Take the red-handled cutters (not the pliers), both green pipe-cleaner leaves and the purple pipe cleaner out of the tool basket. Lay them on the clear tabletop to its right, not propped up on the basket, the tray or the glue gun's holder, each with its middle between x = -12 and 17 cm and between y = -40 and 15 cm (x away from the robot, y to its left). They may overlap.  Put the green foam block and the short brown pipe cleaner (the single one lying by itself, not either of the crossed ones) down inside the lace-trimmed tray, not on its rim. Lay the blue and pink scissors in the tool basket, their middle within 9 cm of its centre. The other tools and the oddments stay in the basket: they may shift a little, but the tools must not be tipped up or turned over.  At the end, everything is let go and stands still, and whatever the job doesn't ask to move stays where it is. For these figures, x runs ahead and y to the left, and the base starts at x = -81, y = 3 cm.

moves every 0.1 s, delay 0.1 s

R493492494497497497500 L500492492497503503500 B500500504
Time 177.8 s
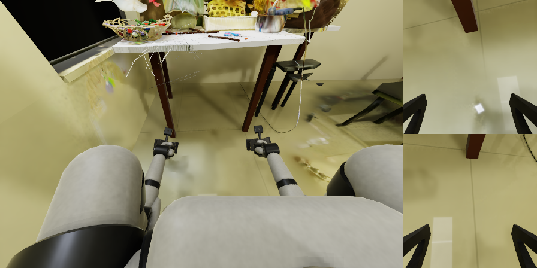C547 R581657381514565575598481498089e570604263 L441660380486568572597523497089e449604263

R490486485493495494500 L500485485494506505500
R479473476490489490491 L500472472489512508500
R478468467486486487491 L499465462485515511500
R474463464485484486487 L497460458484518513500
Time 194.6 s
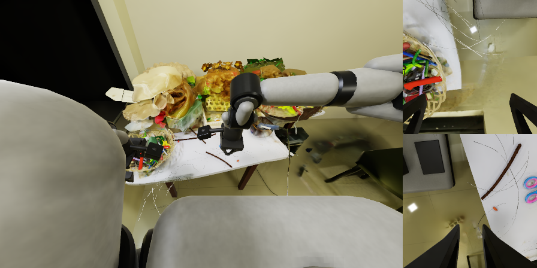C546 R523599324500600505509495599024e590523298 L444599307500600499498499400089e419502234

B519498500
B518498500
B518498500
B518498500
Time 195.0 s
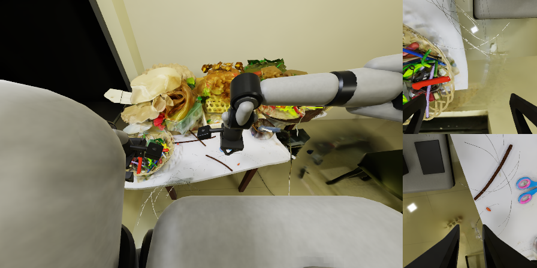C546 R524598323500600505509495600024e591522298 L445598306500600499498499400089e420501233

B519497500
B519497500
B519498500
B519498500
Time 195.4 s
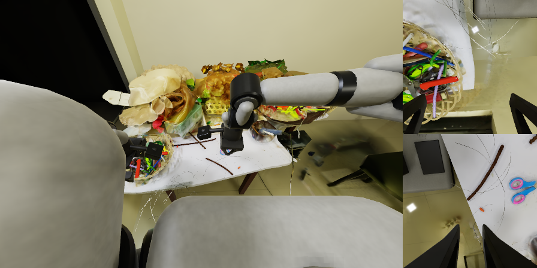C545 R525598326500600505510495599024e592522300 L446598310500600499497499400089e420501237

B519498500
B519498500
B519498500
B518498500
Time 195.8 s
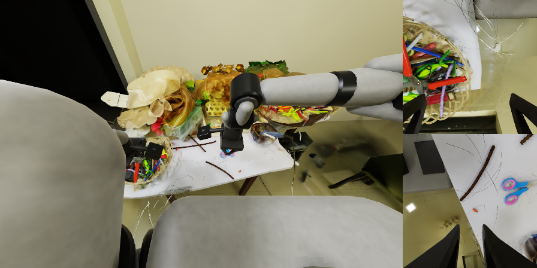C546 R524600323500600505509495599024e591524297 L445600305500600499498499400089e420503233

B518498500
B518498500
B518498500
B519498500
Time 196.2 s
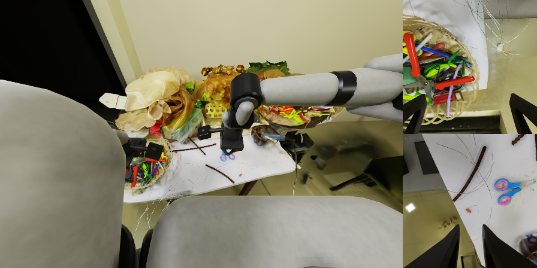C546 R523595322500600505509495599024e590519296 L444596305500600499497499400089e418499233

B519498500
B519498500
B519498500
B519498500
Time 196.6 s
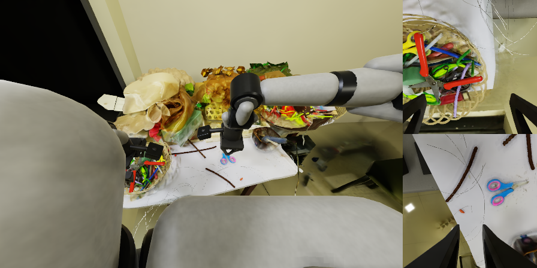C546 R523598324500600505510495599024e590522297 L444599307500600499497499400089e418502235

B519498500
B519498500
B518498500
B518498500
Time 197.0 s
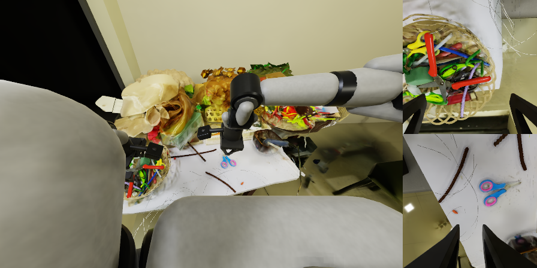C546 R525599326500600505509495599024e592523300 L446599309500600499497499400089e421502236

B518498500
B519498500
B519498500
B519498500
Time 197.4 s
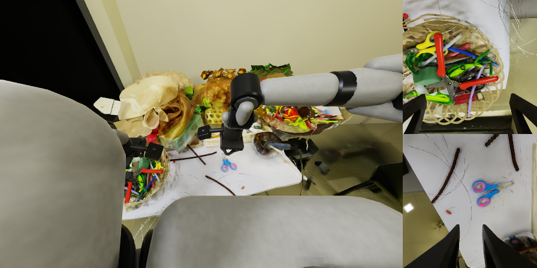C546 R522594326500600505509495599024e590519300 L443595309500600499497499400089e418498236

B519498500
B519498500
B514498500
B509498500
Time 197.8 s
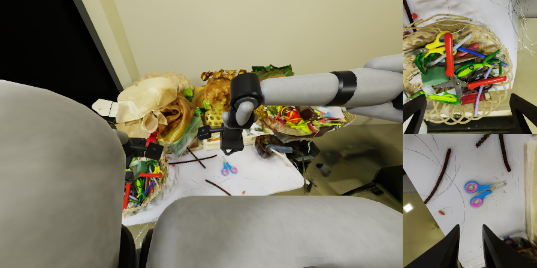C546 R523599323500600505509495599024e590524296 L444600305500600499498499400089e419503232

hold
hold
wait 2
R498507494499504501500
R496515489499508501500
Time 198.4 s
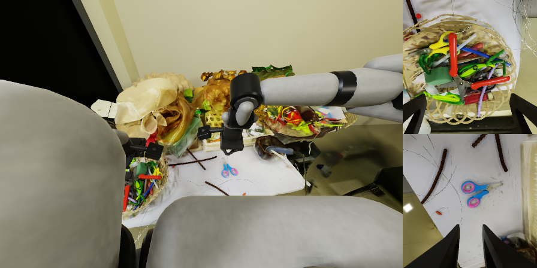C546 R523600322500600507511493599024e589524296 L444600304500600499498499400089e419503232

R492531478496513501500e489512508
R488540472495516501500e463450502
R489538476499519500495
R487530488504519499495e421432499
